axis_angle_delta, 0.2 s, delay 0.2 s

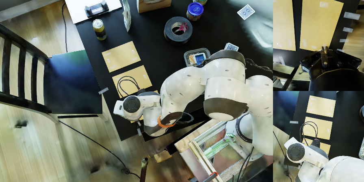R 342 400 18, 0 0 -100, -100 2 0, 13. Camera 152 485 1383, 22 -12 -97, -54 -84 -1

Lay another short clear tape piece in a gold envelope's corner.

rotation: -0.34 -0.33 0.88 0.2; gripper: 2.4
